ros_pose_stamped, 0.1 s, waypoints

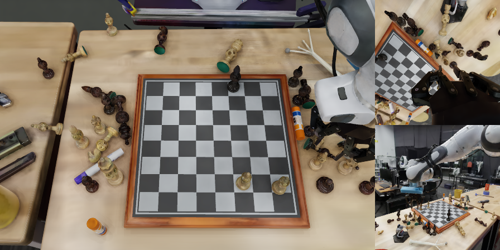R 610 175 96, 0 0 -100, 71 71 0, 40. Camera 862 -104 693, -45 0 -89, 0 100 -1
pose: {position: {x: 0.6105, y: 0.1747, z: 0.0962}, orientation: {x: 0.382, y: 0.924, z: 0.001, w: 0.001}}
gripper: {position: 0.0395}

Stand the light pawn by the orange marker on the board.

pose: {position: {x: 0.6101, y: 0.1749, z: 0.0717}, orientation: {x: 0.382, y: 0.924, z: 0.000, w: 0.001}}
gripper: {position: 0.0396}
